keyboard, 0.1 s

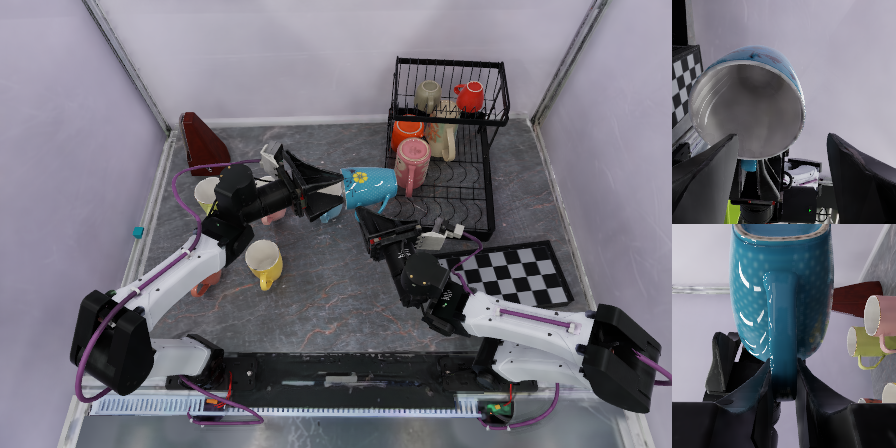R 23 682 408, -28 -4 96, -1 100 3, 15. L -31 652 449, 88 6 46, 4 -100 5, 66. Camera 965, -4 87 49, 100 5 0

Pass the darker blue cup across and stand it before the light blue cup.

R> x15 L> d10 r1 w2
